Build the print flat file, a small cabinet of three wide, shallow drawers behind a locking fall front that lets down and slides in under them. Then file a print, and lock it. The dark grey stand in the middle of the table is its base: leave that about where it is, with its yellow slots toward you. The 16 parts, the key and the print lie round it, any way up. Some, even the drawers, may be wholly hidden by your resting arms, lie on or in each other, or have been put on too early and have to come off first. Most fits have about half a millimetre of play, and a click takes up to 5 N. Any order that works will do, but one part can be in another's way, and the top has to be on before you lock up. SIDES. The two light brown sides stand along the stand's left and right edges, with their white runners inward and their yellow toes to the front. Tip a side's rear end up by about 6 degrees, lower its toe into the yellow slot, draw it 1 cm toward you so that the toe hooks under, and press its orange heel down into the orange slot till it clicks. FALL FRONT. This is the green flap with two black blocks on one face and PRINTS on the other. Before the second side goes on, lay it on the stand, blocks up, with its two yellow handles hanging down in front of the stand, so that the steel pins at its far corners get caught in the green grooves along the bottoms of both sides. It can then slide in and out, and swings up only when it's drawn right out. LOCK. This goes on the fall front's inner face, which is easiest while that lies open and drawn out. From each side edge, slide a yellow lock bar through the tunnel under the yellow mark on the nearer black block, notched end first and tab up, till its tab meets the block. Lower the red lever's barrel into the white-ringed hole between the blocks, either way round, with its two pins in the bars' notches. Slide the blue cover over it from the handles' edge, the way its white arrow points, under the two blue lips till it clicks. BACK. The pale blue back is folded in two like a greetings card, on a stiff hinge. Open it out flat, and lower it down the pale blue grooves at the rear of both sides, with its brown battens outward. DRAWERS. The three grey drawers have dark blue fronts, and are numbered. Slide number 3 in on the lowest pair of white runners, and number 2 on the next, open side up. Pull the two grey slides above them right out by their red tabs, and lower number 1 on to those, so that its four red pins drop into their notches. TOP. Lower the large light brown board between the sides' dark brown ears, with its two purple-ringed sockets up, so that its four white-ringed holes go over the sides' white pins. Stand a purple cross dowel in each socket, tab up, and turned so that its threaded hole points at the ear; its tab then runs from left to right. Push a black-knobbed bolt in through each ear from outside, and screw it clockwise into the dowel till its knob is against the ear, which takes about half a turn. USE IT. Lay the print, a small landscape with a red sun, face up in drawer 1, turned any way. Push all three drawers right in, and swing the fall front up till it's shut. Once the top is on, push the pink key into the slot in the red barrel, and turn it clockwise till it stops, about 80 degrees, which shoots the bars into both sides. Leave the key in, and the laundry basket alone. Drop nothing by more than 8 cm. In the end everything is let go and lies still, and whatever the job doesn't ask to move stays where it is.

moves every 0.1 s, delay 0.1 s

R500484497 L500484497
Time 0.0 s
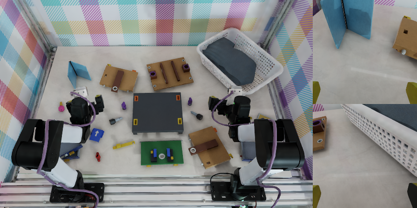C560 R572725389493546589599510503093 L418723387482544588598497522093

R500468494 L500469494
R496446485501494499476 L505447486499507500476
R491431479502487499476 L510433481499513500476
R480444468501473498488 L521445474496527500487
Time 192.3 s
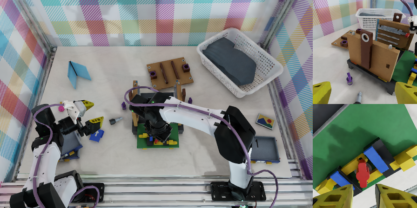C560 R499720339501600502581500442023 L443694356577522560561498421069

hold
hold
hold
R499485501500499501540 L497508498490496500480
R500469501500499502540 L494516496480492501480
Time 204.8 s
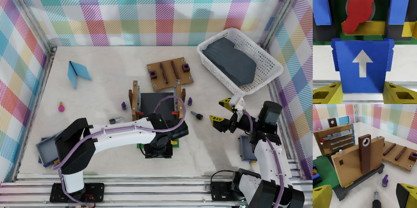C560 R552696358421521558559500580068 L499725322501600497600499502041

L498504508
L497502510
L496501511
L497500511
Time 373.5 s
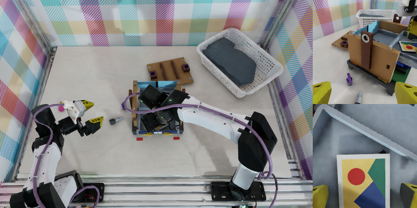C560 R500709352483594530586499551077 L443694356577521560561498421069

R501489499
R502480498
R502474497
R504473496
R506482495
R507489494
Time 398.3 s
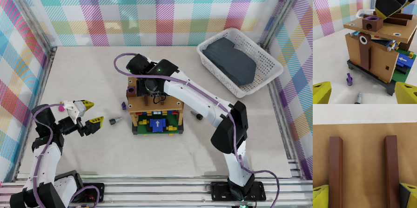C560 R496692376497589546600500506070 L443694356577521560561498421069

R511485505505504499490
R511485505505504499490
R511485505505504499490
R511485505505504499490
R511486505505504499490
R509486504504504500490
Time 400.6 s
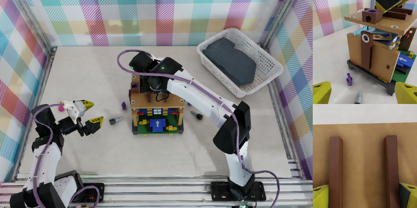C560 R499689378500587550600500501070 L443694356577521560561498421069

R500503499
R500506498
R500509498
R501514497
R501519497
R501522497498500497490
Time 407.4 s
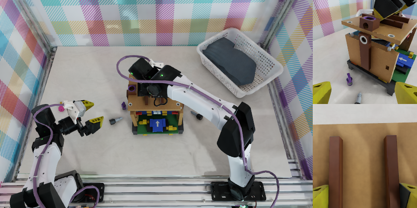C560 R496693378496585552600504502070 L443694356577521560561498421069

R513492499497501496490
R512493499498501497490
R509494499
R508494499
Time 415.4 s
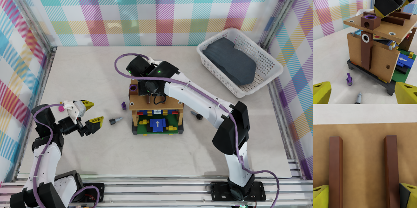C560 R498691378501586552600498501070 L443694356577521560561498421069

R504502497498498498490
R504502497498498498490
R503502496498498498490
R503502496498498498490
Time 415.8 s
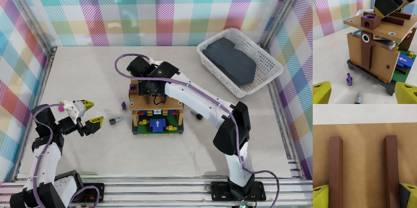C560 R498691378501585552600498501070 L443694356577521560561498421069

R502502496498498498490
R503502496498498498490
R502502496498498498490
R502502496498498498490
R502502497498498498490
R502502497498498498490
R502502497498499498490
R501502497
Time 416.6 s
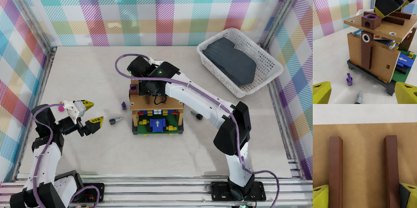C560 R498691378501585552600498502070 L443694356577521560561498421069

R502502497
R502502497
R502500498
R502499498
R502497498
R494492504502502504490
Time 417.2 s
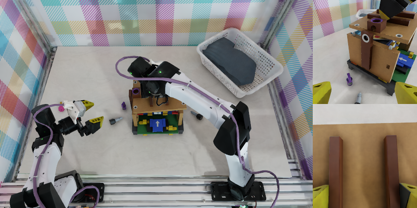C560 R505694372512589543598484508070 L443694356577521560561498421069

R479482517509505514490
R473477522512507518490
R474477524513508519490
R474478526513508520490
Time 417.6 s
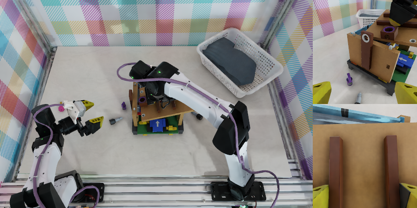C560 R507695371515590541597479512070 L443694356577521560561498421069

R473479526514508521490
R473481526514509521490
R473482526514509521490
R472481526514509521490
R472481526514509521490
R473481526514509521490
R472481526514509521490
R472481526514509521490
R473482526514508521490
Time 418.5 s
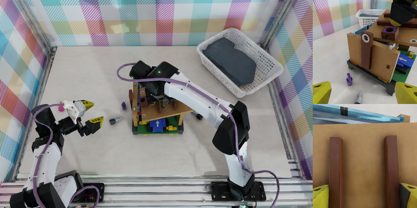C560 R507695371515590540597478512070 L443694356577521560561498421069

R474482525513508520490
R473482524513507519490
R475483521512505517490
R475484519511502516490
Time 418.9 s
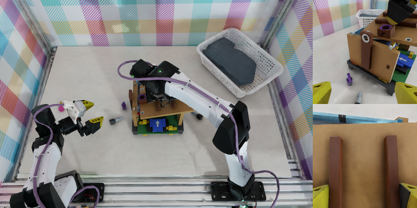C560 R506694373513589543598483505070 L443694356577521560561498421069

R477485517510501514490
R481486514508500511490
R486488511507499508490
R490489509506499506490
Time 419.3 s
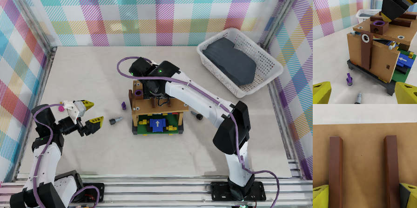C560 R502693375507588546600491502070 L443694356577521560561498421069

R493490507505499504490
R497492504504499502490
R500494501
R502495500
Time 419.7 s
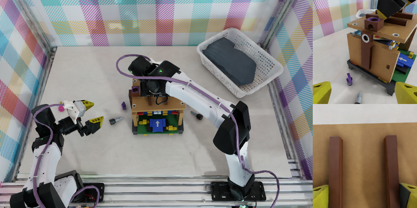C560 R500692377502587549600496502070 L443694356577521560561498421069

R502498500
R502501500
R502503500
R502503500
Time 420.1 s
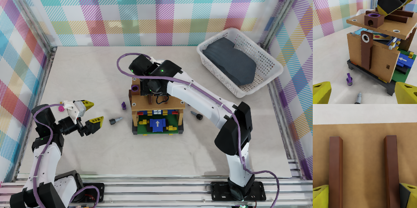C560 R500690377501586550600497503070 L443694356577521560561498421069

R502503500
R502503500
R502503500
R502503500
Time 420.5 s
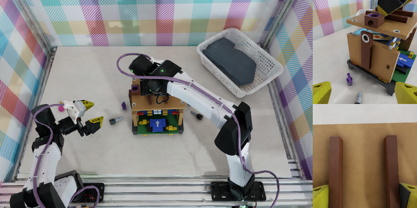C560 R500690377501586551600497503070 L443694356577521560561498421069

R502503500
R502503500
R501503499
R501505499
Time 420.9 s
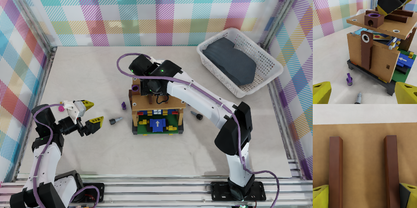C560 R500690377502586551600496503070 L443694356577521560561498421069

R500506499
R500506500
R499505501
R499503502
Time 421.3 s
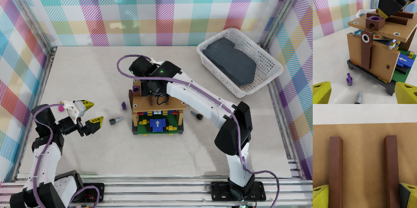C560 R501692377504587550600494503070 L443694356577521560561498421069

R498501502
R497498503
R497498503
R497498502
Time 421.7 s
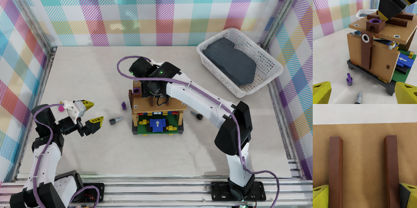C560 R501693377504587549600494503070 L443694356577521560561498421069

R497498502
R497498502
R498498501
hold
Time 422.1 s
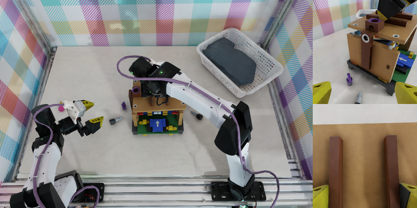C560 R500693377503587550600495503070 L443694356577521560561498421069

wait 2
R498499500
R497499501
R496499501
R496499502
R495499502
R494499503
R495500503
R496501502
R497504502
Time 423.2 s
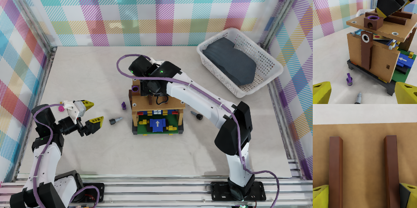C560 R500692378502586551600496503070 L443694356577521560561498421069

R497504502
R497504502
R497505501
R499508500497501497490
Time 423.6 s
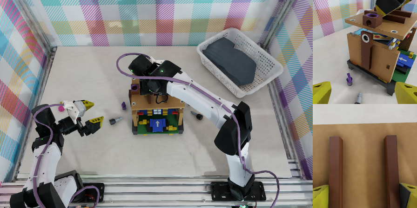C560 R499690378501585552600497503070 L443694356577521560561498421069

R500509499497501497490
R502506498498501498490
R503503496
R503502497
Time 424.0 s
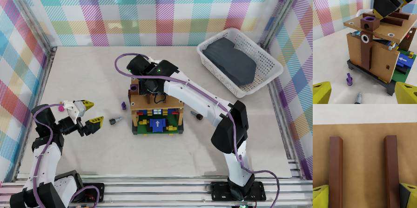C560 R498692379503586551600496502070 L443694356577521560561498421069

R502501497
R502501497
R502501497
R501501498
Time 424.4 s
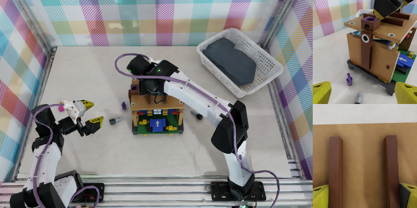C560 R499692379503586550600495502070 L443694356577521560561498421069

hold
hold
R500498500
R500498500
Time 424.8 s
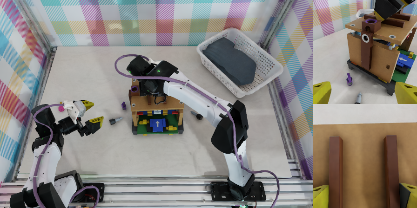C560 R499693378504587550600494502070 L443694356577521560561498421069

R500497500
R500497500
R500497500
R500497500
R499498500
R499498500
R499499500
R499500500500500502490
R499501500
R498500501500500504490
R497498502501500505490
R496497502501500506490
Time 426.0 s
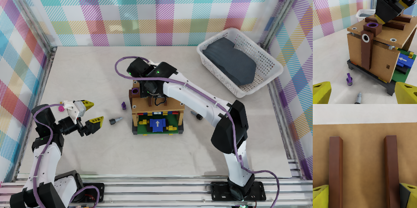C560 R500696377505587548600493502070 L443694356577521560561498421069

R496495502502500506490
R496494502501500506490
R496494503501500506490
R496494503501500505490
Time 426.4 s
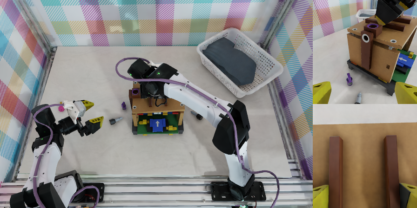C560 R500696377505587549600494502070 L443694356577521560561498421069

R495494502501500505490
R495494501501500505490
R496495501500500504490
R498497501
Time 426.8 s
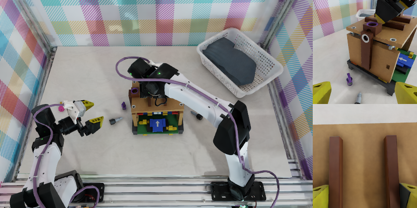C560 R499695377502587550600497502070 L443694356577521560561498421069

R497499501
R497499501
R498499501
R498499501
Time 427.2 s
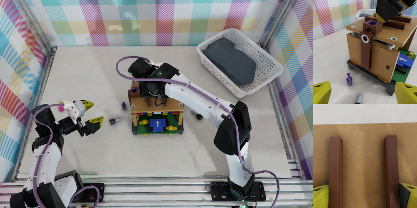C560 R498695377501587549600498502070 L443694356577521560561498421069

R499499502
R499499502
R499499502
R499499502
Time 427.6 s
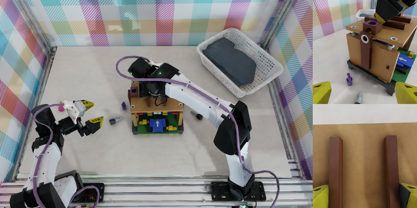C560 R498695377500587549600498502070 L443694356577521560561498421069

R499499501
R499499501
R499499501
R499499501
R499500502
R500501502
R500503502501500501490
R501504502
R502506501
R504508499500500500490
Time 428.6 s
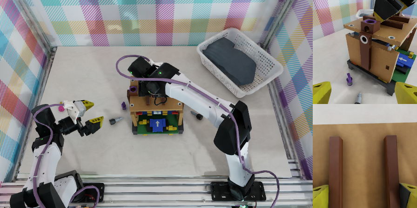C560 R497694378499586551600500502070 L443694356577521560561498421069

R506510498
R506509497
R506507497
R506506496
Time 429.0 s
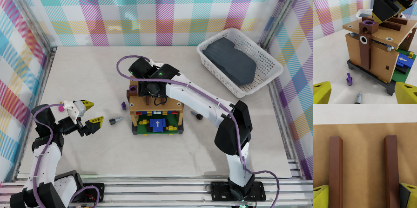C560 R497695379498586551600501502070 L443694356577521560561498421069

R506506496
R506506496
R506505496
R506505496
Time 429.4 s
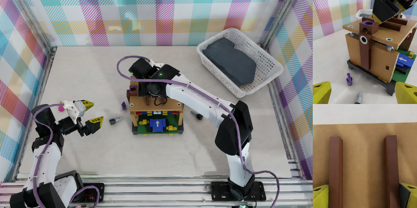C560 R497696379498586551600501502070 L443694356577521560561498421069

R504503497
R503502498
R502500499
hold
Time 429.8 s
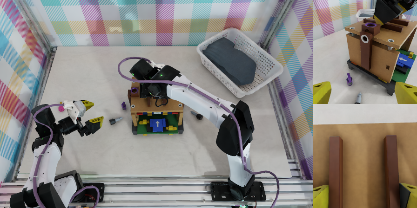C560 R498696378499586550600500502070 L443694356577521560561498421069

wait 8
R502502499
R503502498
R503503499
R502503500
R500503501
R499504501
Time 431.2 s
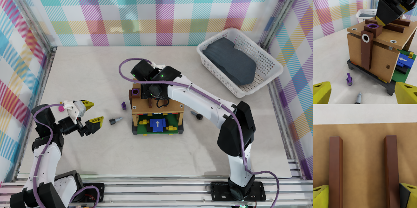C560 R500697377499587550600499502070 L443694356577521560561498421069

R498504502
R498505502
R498506502
R499507502
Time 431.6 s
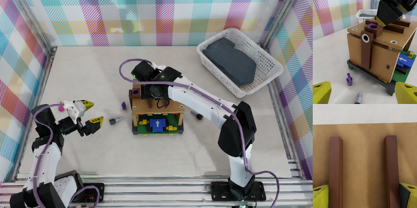C560 R500698377499587550600500502070 L443694356577521560561498421069

R499508502
R499508502
R498508502
R498508502
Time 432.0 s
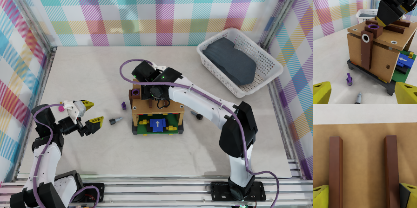C560 R500698377498586551600500503070 L443694356577521560561498421069

R499508502
R499508502
R499508502
R499508502
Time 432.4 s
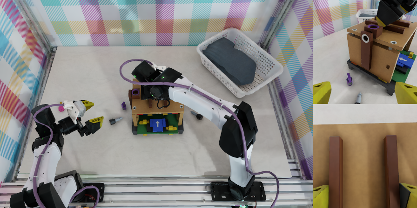C560 R499698377498586551600501503070 L443694356577521560561498421069

R500508502
R500508502
R500508502
R500507502
R500507502
R500507501
R500507501
R500507501
R500506501
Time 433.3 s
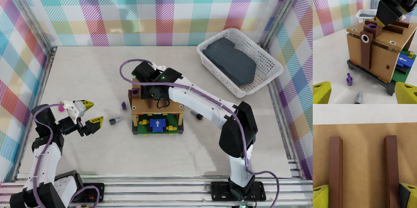C560 R499698378498586551600501502070 L443694356577521560561498421069

R500504500
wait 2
R499503500
R498505500
R498505500499500500520
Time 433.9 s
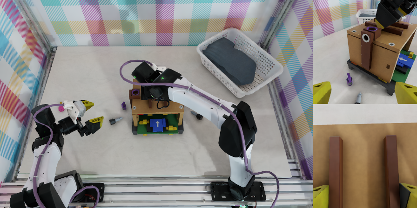C560 R499699378498586551600501502070 L443694356577521560561498421069

R498504500499500500519
R498504500499500500517
R500503499
R499503499
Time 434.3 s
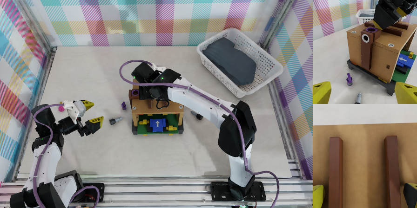C560 R499700378498586551600501502084 L443694356577521560561498421069

R500502499
R500494494
R500485488
R500479485
R502473482
R503473484
R502474485
R502476486
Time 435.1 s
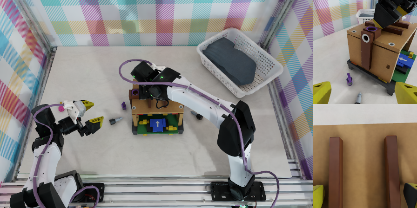C560 R499699378499587550600500501084 L443694356577521560561498421069

R502476486
R501476486
R501476486
R502479487
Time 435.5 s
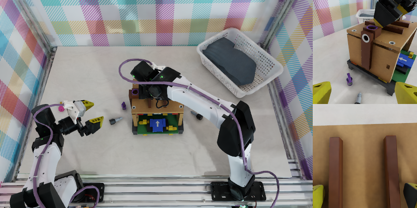C560 R499697376500587550600500501084 L443694356577521560561498421069

R504485490
R505486499
R504487502503500502500
R501489504503500503500
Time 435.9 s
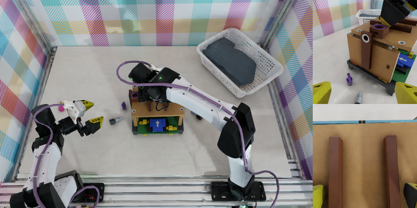C560 R500695373501588548600498501084 L443694356577521560561498421069

R501493505503500502500
R500497505
R498500504
R497500503
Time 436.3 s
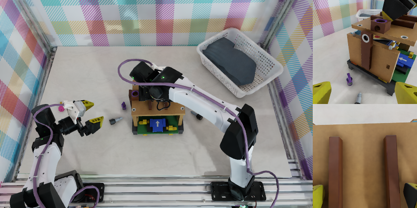C560 R500693372500587549600500501084 L443694356577521560561498421069

R497500503
R498500504
R498500504
R498501503
R499501502
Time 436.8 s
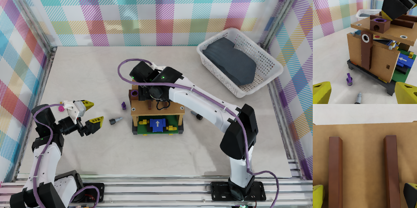C560 R499693373499587550600501502084 L443694356577521560561498421069

R500502501
R501502501
R501502500
R501503500
